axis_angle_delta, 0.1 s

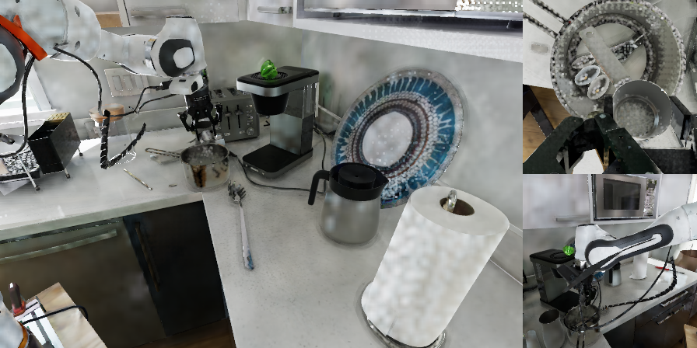R 652 150 181, 10 3 -99, 92 -38 8, 54. Camera 127 -544 548, 64 56 -52, 64 -77 -3

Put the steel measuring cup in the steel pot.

position: -0.1 0.0 -2.3; rotation: -0.75 -0.36 0.56 0.4; gripper: 1.3
